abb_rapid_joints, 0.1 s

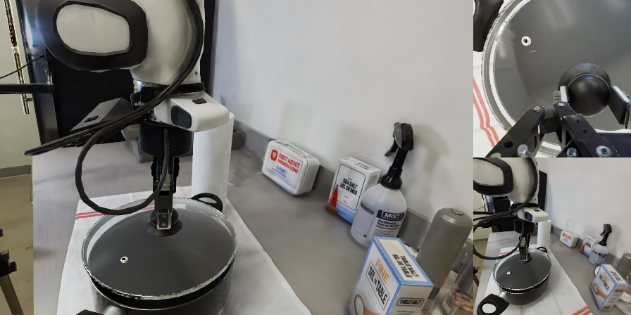R joints -15 7 -4 -136 0 142 4, 471 -160 176, -3 1 -100, 38 92 0, 46. Camera 337 -531 448, 54 75 -39, 83 -55 9
MoveAbsJ [-15.4,6.9,-3.8,-136.4,-0.1,142.4,3.9], vmax, fine, tool0;
g_MoveTo 46.0;

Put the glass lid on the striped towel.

MoveAbsJ [-15.3,3.7,-3.8,-136.8,-0.2,141.3,4.6], vmax, fine, tool0;
g_MoveTo 6.2;
